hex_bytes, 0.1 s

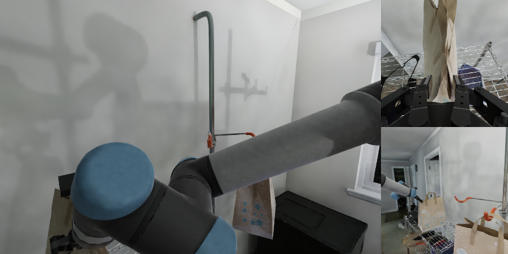R -199 287 334, -43 72 55, 79 0 62, 33. Camera 576, 0 17 99, 100 0 0

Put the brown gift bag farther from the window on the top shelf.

8008008008087FB7FA244
